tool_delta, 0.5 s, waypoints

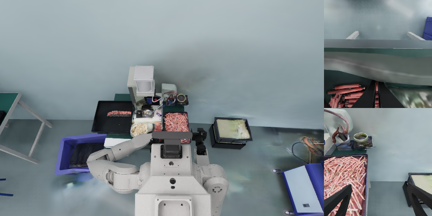R 289 1316 587, 2 35 94, 100 2 -3, 89. L -79 1467 529, 0 100 9, -100 0 0, 4. Camera 1480, 0 85 52, 100 0 0

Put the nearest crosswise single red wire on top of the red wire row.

L496494452504499485496
